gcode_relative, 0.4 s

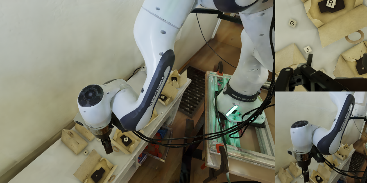R 519 335 111, 8 -5 -100, -66 75 -9, 88. Camera 298 571 764, 19 -64 -75, -96 -29 0

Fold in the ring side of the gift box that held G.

G91 G1 X-14.1 Y53.0 Z4.0 A-2.1 B-1.8 C13.4 S87.8
